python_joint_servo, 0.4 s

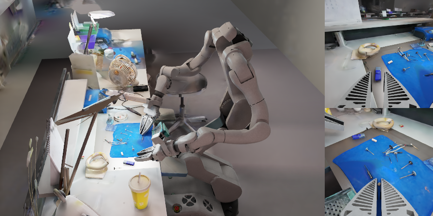R joints -58 -31 -35 -124 39 -70 -5, 480 37 21, 45 48 -75, 73 -69 0, 8. L joints 99 29 -20 -122 -20 36 -29, 513 302 71, 79 -34 -51, -39 -92 0, 33. Camera 516 1569 1246, -8 -82 -56, -99 10 0
right.servo_j([-1.009, -0.539, -0.619, -2.156, 0.675, -1.224, -0.087])
right.gripper.move(0.008)
left.servo_j([1.723, 0.504, -0.353, -2.126, -0.354, 0.635, -0.507])
left.gripper.move(0.033)

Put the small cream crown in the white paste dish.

right.servo_j([-1.008, -0.529, -0.594, -2.183, 0.690, -1.267, -0.094])
right.gripper.move(0.006)
left.gripper.move(0.034)
